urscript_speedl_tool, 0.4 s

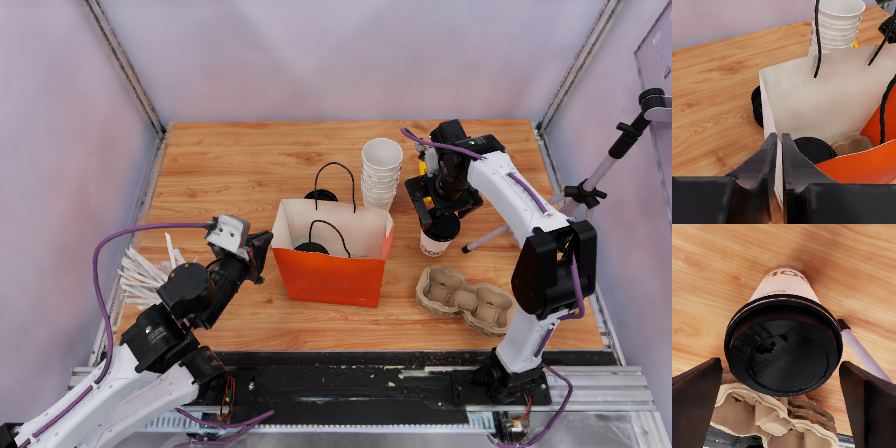R 224 812 508, -8 97 23, 94 0 33, 85. L -140 662 378, 44 5 90, 90 -3 -44, 3. Camera 945, -2 85 52, 100 2 0

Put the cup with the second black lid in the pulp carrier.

speedl(in_tool([-0.005, 0.000, 0.017, 0.00, 0.01, 0.00]), a=5) # right
rq_move(0) # right
speedl(in_tool([0.000, 0.000, 0.000, 0.00, 0.00, 0.00]), a=5) # left
rq_move(246) # left
